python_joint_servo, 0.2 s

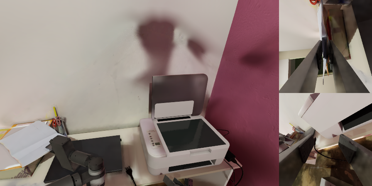R joints 100 -70 26 108 -35 -41 -81, 484 -135 83, 81 48 -34, 20 -77 -61, 51. L joints -121 -100 145 -50 54 111 -18, 613 438 125, 40 90 -18, -7 -16 -98, 11. Torso joints 503. Base. Camera 142 0 656, 90 0 -43, 0 -100 1
right.servo_j([1.754, -1.215, 0.461, 1.880, -0.614, -0.724, -1.415])
right.gripper.move(0.051)
left.servo_j([-2.105, -1.753, 2.523, -0.870, 0.947, 1.937, -0.316])
left.gripper.move(0.011)
torso.move(0.503)
base.move(0.000, 0.000, 0.000)

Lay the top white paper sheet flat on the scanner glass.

left.gripper.move(0.000)
